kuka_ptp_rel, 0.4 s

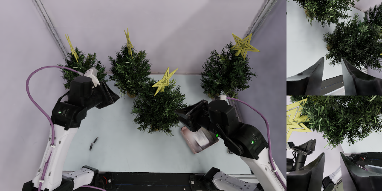R joints 39 64 92 -62 4 86, 211 -106 395, 70 46 -55, -39 -39 -83, 34. L joints -17 74 100 -60 8 -36, 296 176 382, 75 -36 -56, 1 -83 55, 37. Camera -82 33 980, 55 2 -84, 2 -100 -1

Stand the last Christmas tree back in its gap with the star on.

R: PTP_REL {A1 1.12, A2 2.14, A3 1.40, A4 -1.62, A5 0.10, A6 6.48}
R: GRIP(35.1)
L: PTP_REL {A1 0.07, A2 -0.05, A3 -0.24, A4 0.09, A5 0.12, A6 0.16}
L: GRIP(37.1)
